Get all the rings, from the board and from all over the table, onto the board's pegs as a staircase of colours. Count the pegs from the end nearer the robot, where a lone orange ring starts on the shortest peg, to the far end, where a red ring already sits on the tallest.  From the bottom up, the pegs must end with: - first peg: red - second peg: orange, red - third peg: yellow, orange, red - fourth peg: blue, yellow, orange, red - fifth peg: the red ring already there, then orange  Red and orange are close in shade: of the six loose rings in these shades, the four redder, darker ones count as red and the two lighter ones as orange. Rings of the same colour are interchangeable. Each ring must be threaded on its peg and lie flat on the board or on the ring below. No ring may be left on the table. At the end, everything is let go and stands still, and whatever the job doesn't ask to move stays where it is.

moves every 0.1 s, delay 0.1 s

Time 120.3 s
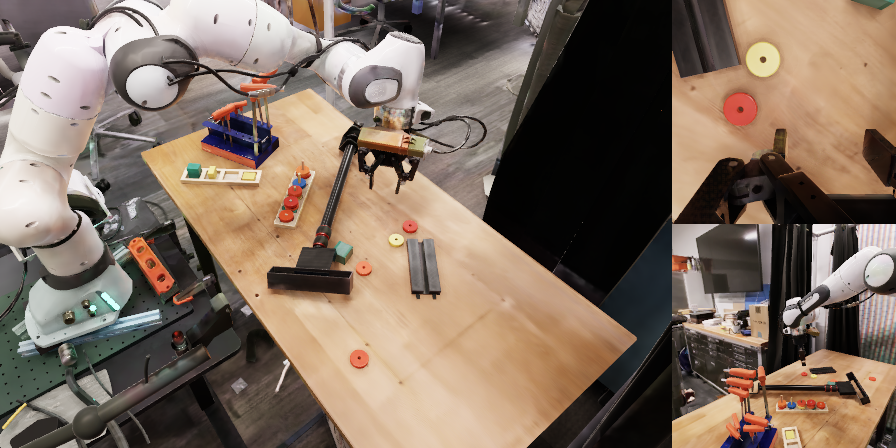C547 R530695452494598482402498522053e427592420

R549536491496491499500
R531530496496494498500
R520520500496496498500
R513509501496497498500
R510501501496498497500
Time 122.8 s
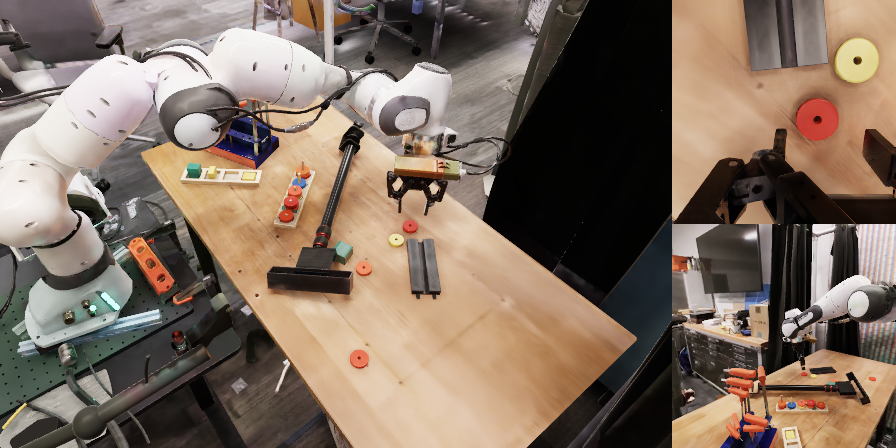C547 R545710449497598479401500512053e439610422

R498528495
R498519496
R498511497
R498504498
R498500499
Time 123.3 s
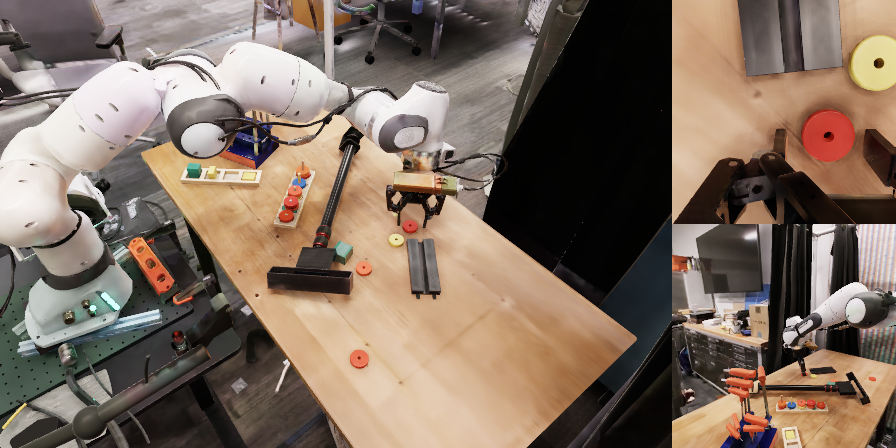C547 R545719448497598479401500512053e440614423

R498499499500500500495
R498499499500500500495
R498499499500500500494
R497499499
R497499499
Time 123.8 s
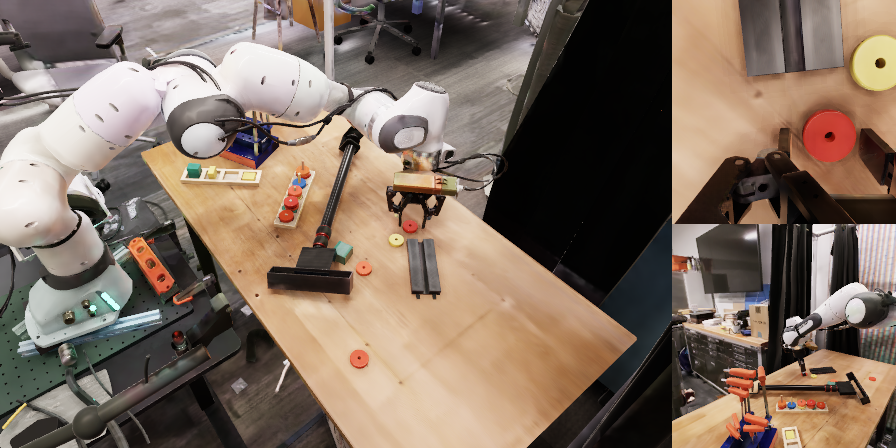C547 R546719448498598479401500512046e440614423

R497499499
R497498499500500501460
R498498499500500501460
R498496499500500501460
R498495499500500501465
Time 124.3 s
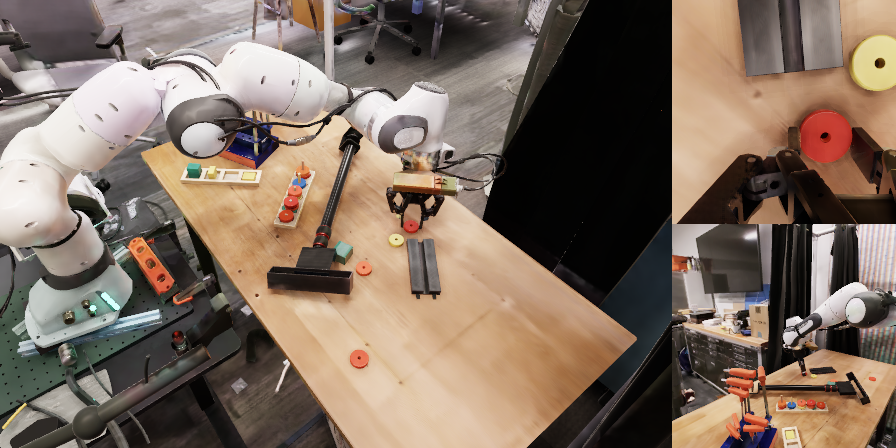C547 R545719448498598479401500512036e440614423

R498486499500500501465
R498478499500500501465
R497463498
R495453498
R488448501501501501490
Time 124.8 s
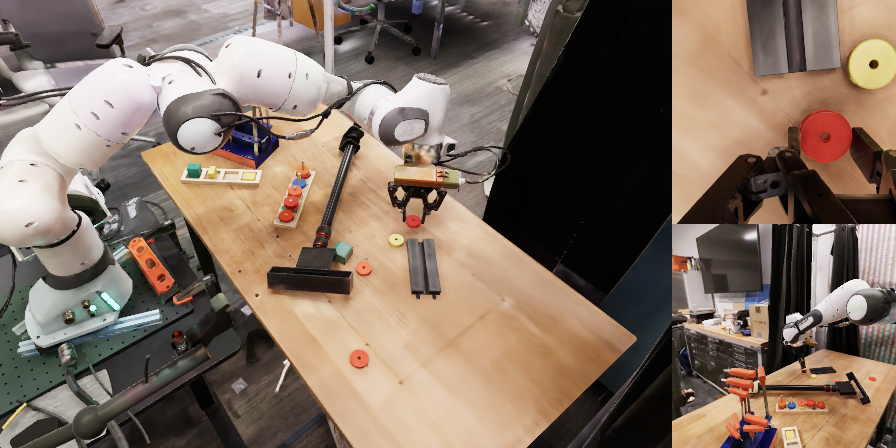C547 R546712448499598479401502512036e439610422

R481447504502502501490
R460458512505506500490
R442469518507510499490
R422483524510514497490
R409491527511516495490
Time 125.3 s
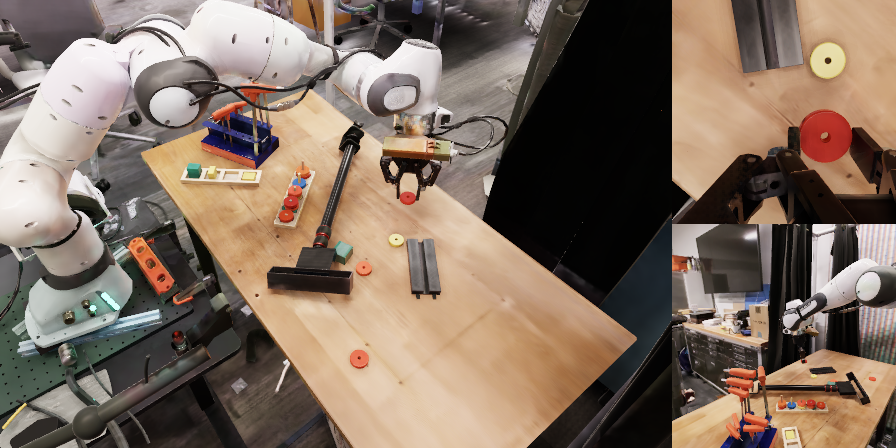C547 R539696451502598481402505518036e430596421

R399496526512517494490
R391501524511518494490
R386506521511518495490
R386508520511519495490
R394507521511519493490
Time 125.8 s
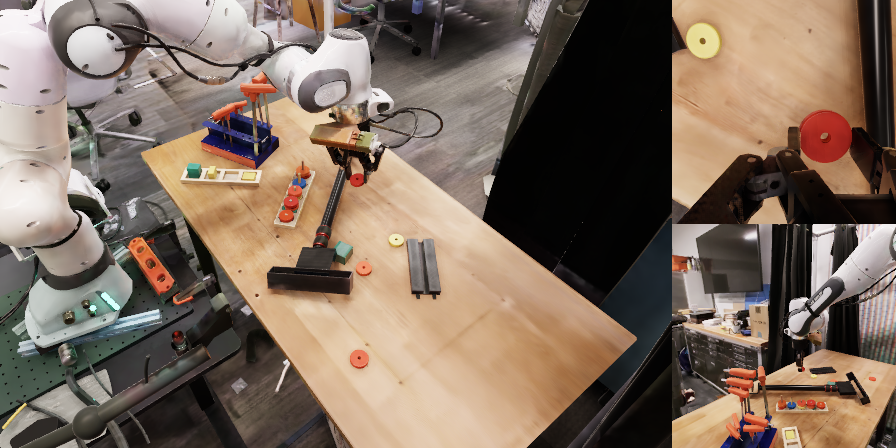C547 R508694463509599493409511539036e409575418

R404504522511519492490
R421509520510516493490
R436516518509514494490
R462520512507510495490
R482522508504506496490
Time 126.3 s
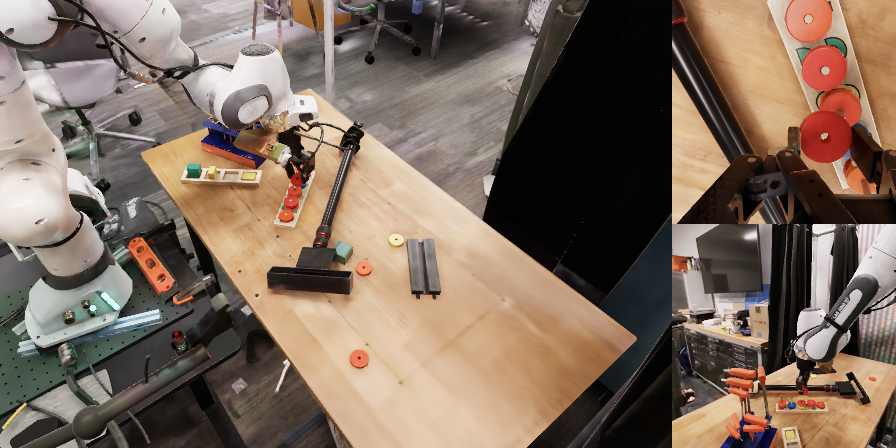C547 R474701471517599502419513558036e390566416

R498515506503504498490
R508509506502502499490
R513504507
R514501508
R514500509
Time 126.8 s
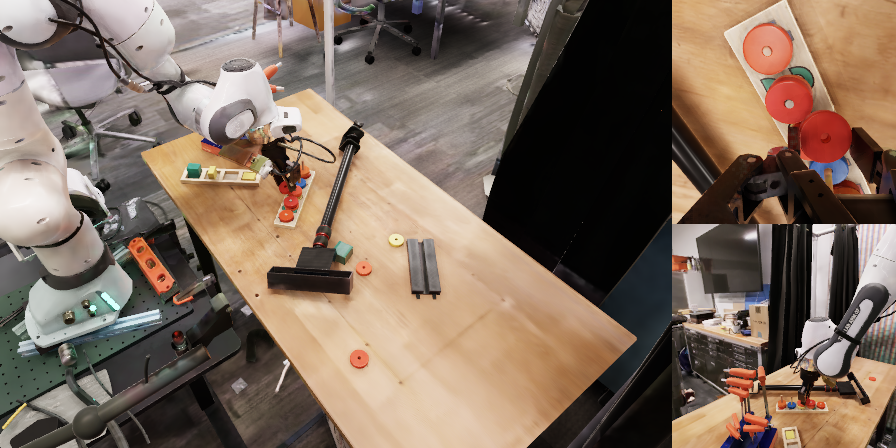C547 R469707470518598503422513561036e390566417

R514499509
R514499509
R514499509
R513500508
R510501507
R505501505
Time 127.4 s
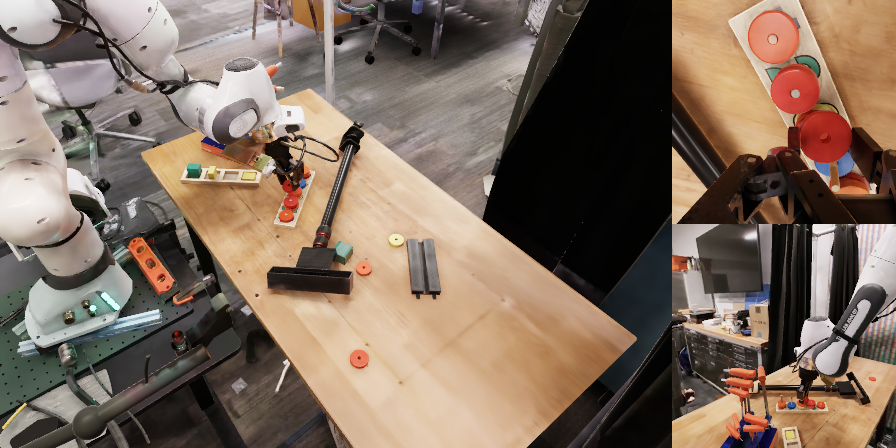C547 R471706472519598504422513561036e391566417

R502501502
hold
R499499499
R498498498
R498498498
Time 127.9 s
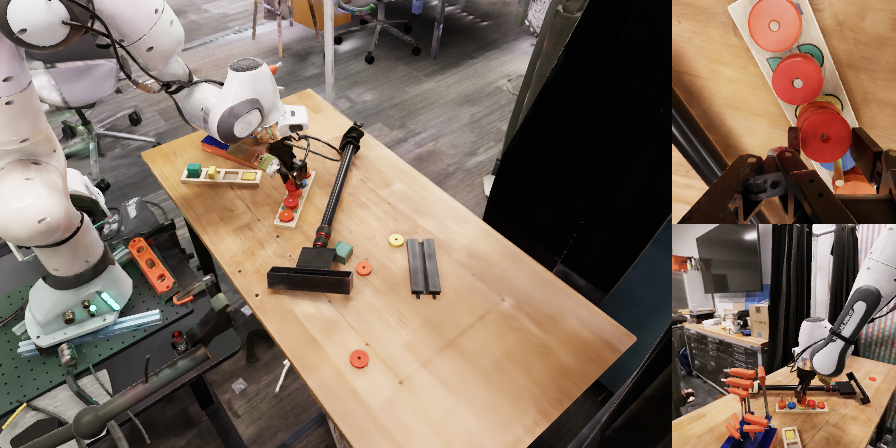C547 R472707473519598504422512561036e393567418

R498498498
R498498498
R498498498
R498498498
R498498498
R498498498
R498498498
R498499499
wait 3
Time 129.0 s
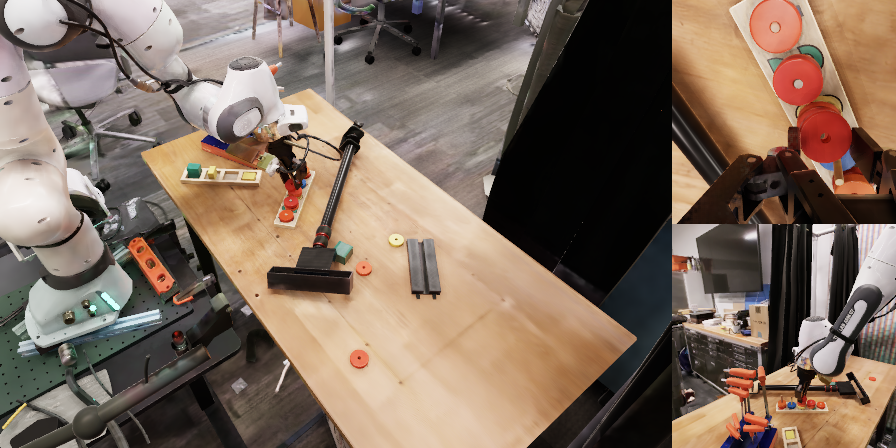C547 R472706473519598504422513561036e392567418

hold
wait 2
R501502501
R502503501
R502505501
R502506501
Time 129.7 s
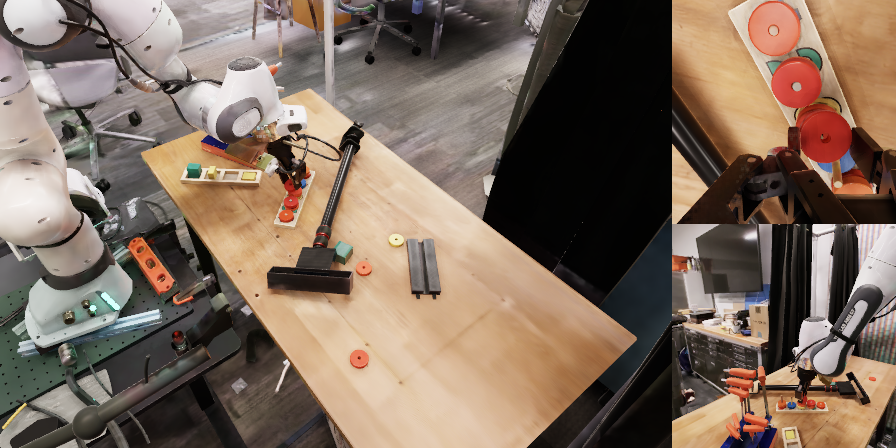C547 R472707473519598504422513562036e392567418

R502506501
R502506502
R502506502
R503505502
R503505503
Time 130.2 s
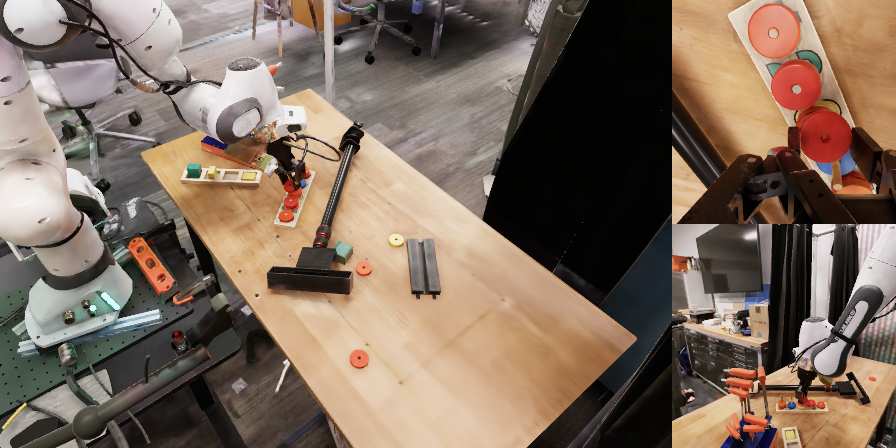C547 R471707472519598503422513562036e392567418

R503504503
R503503503
R503501503
R503500503
R503499502
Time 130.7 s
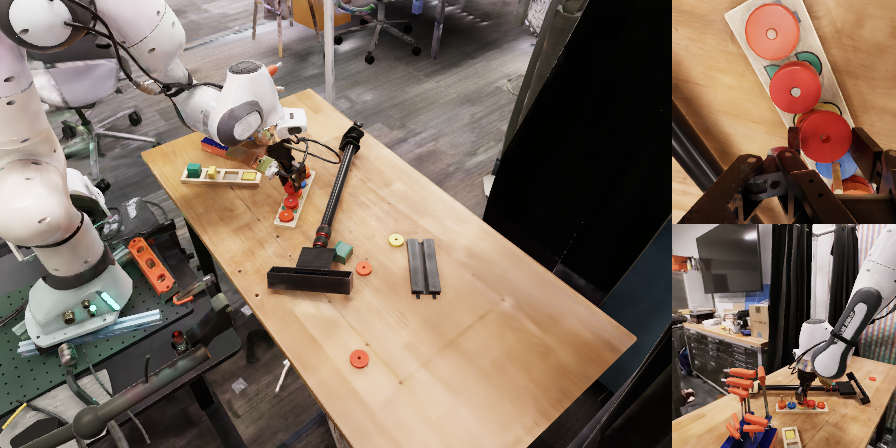C547 R472708473519598504422513561036e394567418

R502499501
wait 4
R500500500
R501500500
R502500501
R502501501
R502501502
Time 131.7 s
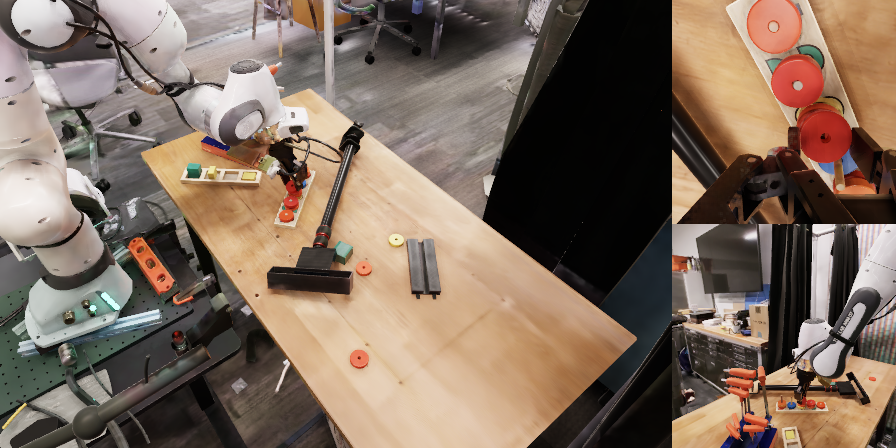C547 R473708473519598504422513562036e394567418

R502501502
R502501502
R502502502498500501490
R501502501498500503490
R501502501497501504490
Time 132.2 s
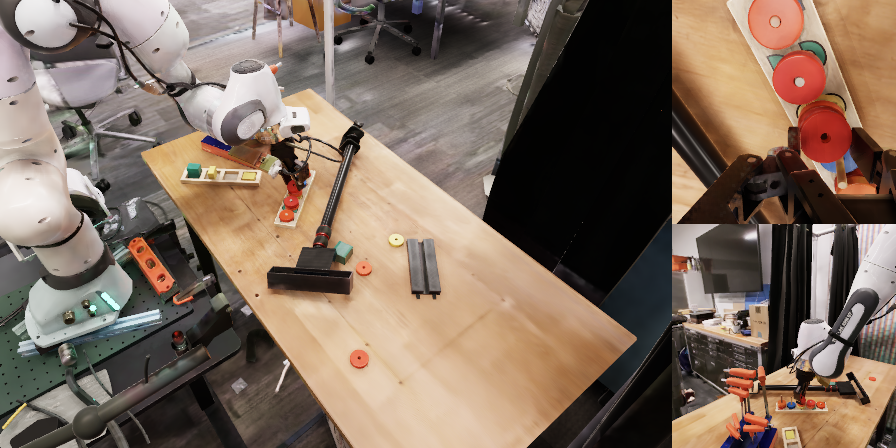C547 R473709474519598504422513561036e395568419

R500501500496501505490
R499501501496500506490
R498502502496500507490
R497502502497500507490
R497502502497500508490
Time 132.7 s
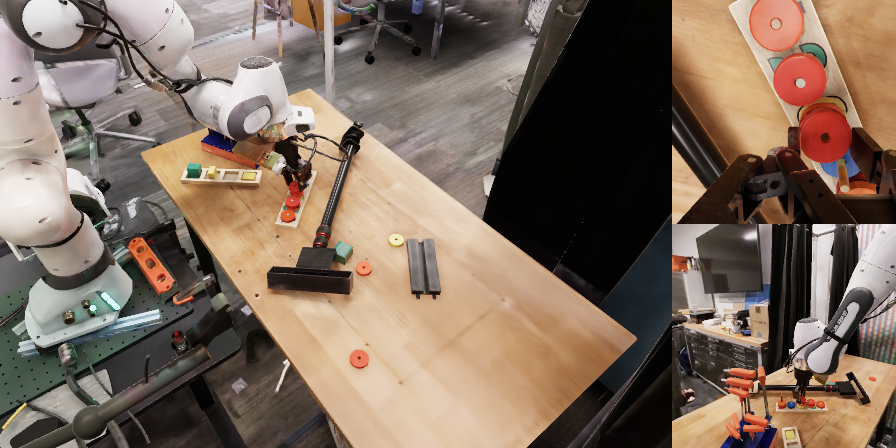C547 R474709473516599499422513561036e396569419

R497502502496499509490
R497502502495499511490
R496502502494499513490
R496502502494499514490
R496502503494499515490
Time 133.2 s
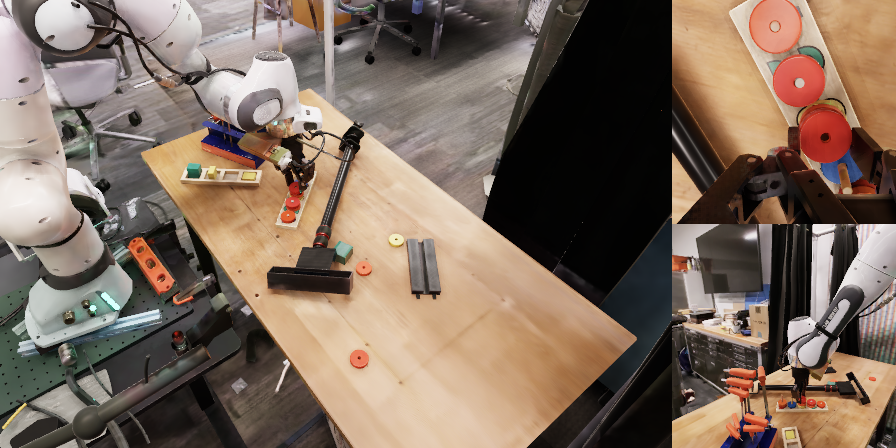C547 R474709473507599492422510562036e399570421

R496503504495498515490
R496503505495498515490
R495503505496498513490
R495502506497499511490
R494501506499499509490
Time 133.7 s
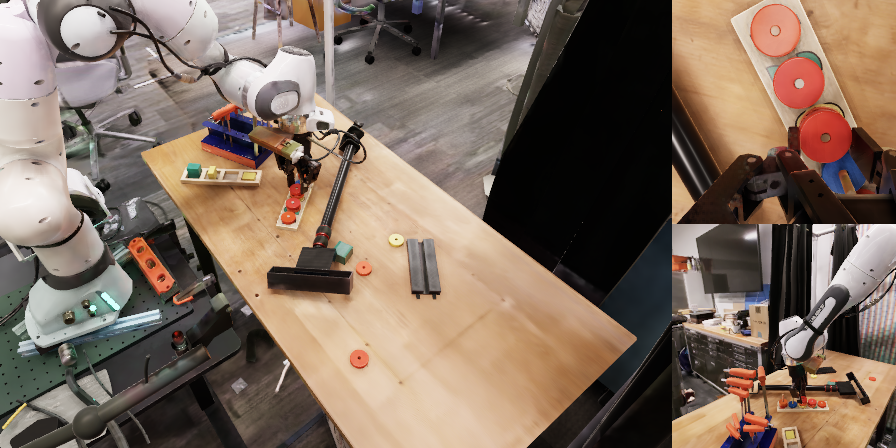C547 R475710472494598483421506561036e404573423

R494500507501499507490
R493500506502498506490
R493500506502498505490
R493499506502498505490
R494499505502499504490
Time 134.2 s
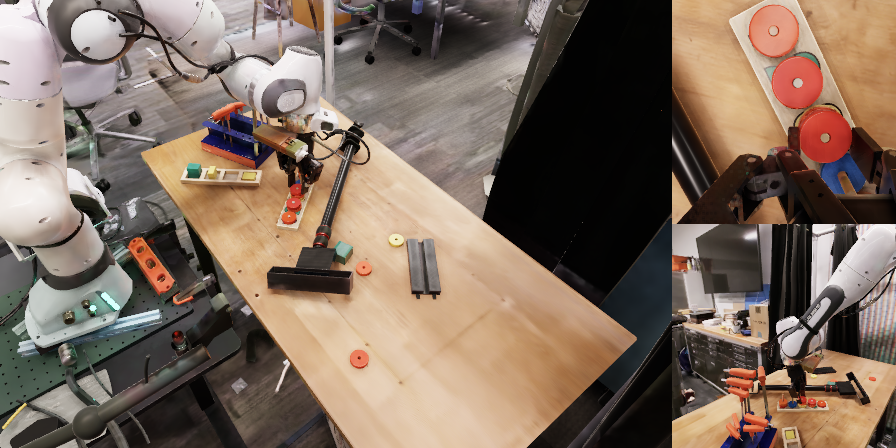C547 R475710472490598482421504561036e406574424

R495499503501499503490
R497499501
hold
hold
hold
